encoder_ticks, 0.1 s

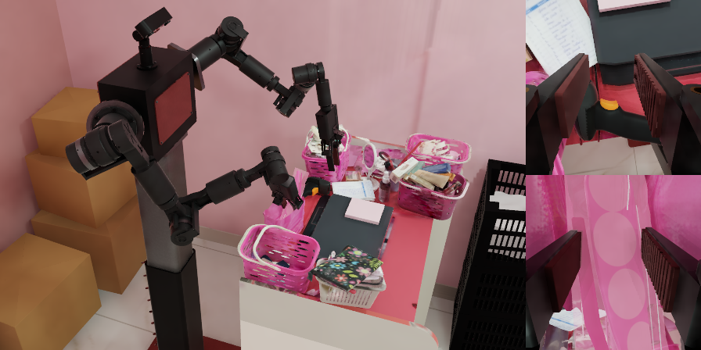R joints -60 108 95 -95 21 101 140, 412 52 97, 5 47 -88, -96 26 8, 44. L joints 32 77 -65 -93 -42 116 -54, 510 249 179, 21 -4 -98, -16 -99 1, 35. Camera 869 -1471 1321, -29 77 -56, 94 35 0
1366,3275,3129,963,2283,3198,3637,44,2408,2928,1307,992,1575,3369,1439,35

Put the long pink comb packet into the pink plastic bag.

1364,3273,3130,960,2288,3198,3635,56,2408,2928,1307,992,1575,3369,1439,37
